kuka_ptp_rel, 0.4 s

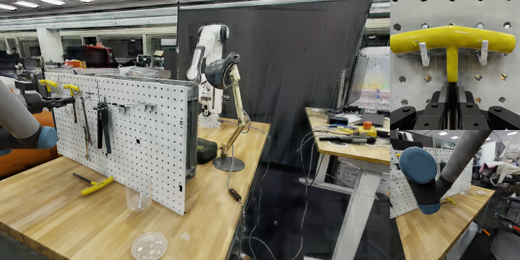R joints -147 -39 92 -231 -129 2, 651 402 307, 99 -9 -4, -9 -100 -1, 7. Camera 151 -465 470, 83 46 -30, 49 -87 3

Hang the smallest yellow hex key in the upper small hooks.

PTP_REL {A1 -0.02, A2 -0.11, A3 0.10, A4 0.00, A5 0.02, A6 0.00}
GRIP(0.0)
